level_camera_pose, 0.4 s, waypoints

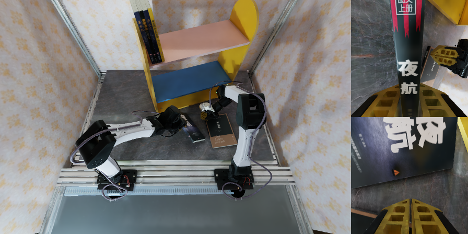R 166 810 444, -68 68 -27, -34 3 94, 0. L 43 762 373, 58 73 36, 62 -69 39, 13. Camera 854, 0 87 48, 100 0 0
R542702361432568473466503594000 L511691343558573536562431539013

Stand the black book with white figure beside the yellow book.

R541701362431567474466501594000 L511687343557574536562432539000
